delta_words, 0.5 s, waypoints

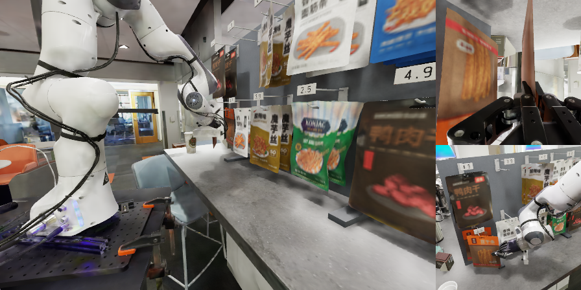R -34 96 1016, 17 42 89, -98 3 17, 8. Camera 291, -1 19 98, 100 3 0

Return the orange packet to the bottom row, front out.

R right 2 down 1 away 7 tipaway 1 tipleft 1 close 1
